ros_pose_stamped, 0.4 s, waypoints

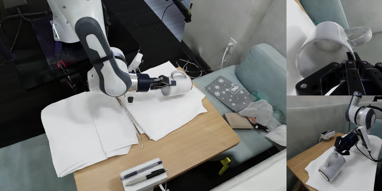R 491 258 113, 31 91 -27, 48 9 87, 6. Camera 882 -125 717, -52 32 -79, 52 85 0
pose: {position: {x: 0.4909, y: 0.2578, z: 0.1132}, orientation: {x: -0.299, y: -0.737, z: -0.605, w: 0.036}}
gripper: {position: 0.0062}

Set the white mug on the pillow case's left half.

pose: {position: {x: 0.5000, y: 0.2503, z: 0.0943}, orientation: {x: -0.304, y: -0.725, z: -0.617, w: 0.024}}
gripper: {position: 0.0005}
